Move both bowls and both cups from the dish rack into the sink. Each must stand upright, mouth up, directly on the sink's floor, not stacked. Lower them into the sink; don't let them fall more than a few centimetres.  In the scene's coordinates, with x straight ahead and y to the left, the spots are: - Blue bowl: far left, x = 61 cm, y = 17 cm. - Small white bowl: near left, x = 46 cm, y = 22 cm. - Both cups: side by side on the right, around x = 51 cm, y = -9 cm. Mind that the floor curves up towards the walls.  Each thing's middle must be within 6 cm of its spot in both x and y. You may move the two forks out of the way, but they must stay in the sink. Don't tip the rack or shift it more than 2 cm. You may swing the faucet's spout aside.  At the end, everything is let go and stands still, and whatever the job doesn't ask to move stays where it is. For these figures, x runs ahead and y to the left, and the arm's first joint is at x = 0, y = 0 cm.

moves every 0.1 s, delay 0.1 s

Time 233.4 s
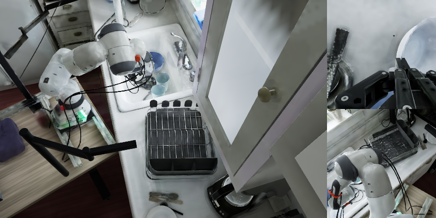C558 R445836539469583546453445569003e447694443

R495499494
R497497495
R498497495
R500497496
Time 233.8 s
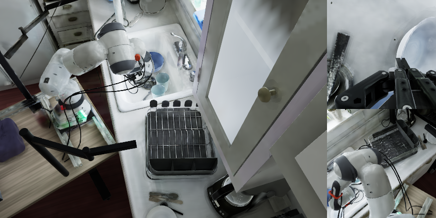C558 R444836538469584545453446570003e446693443

R500498498
hold
hold
hold
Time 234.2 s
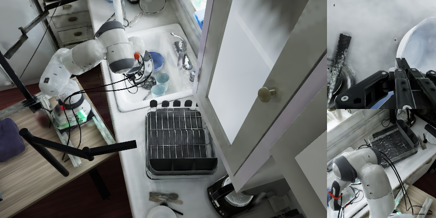C558 R444836537470584544453446570003e446692444

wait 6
R501505501
R501509501
R502513501
R502516503
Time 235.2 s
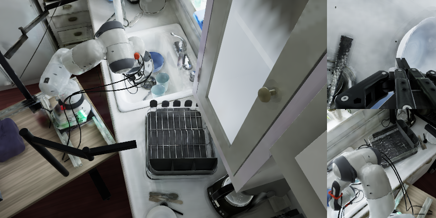C558 R443837536469585543453447571003e446693444

R502514505
R502510506
R502507506
R503505505
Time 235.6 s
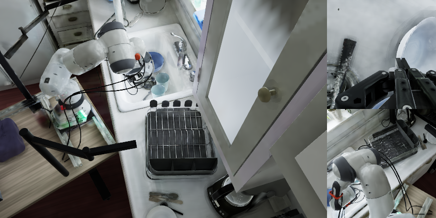C558 R443839537469585543454447571003e447694444

R503505504502499499520
R502505504502499499520
R502505504502499499519
R501504503502499499510
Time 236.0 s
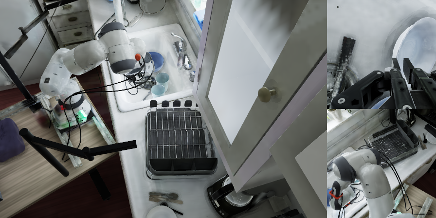C558 R444839537469584543454446571022e447695444

R501503502
R501502501
hold
hold
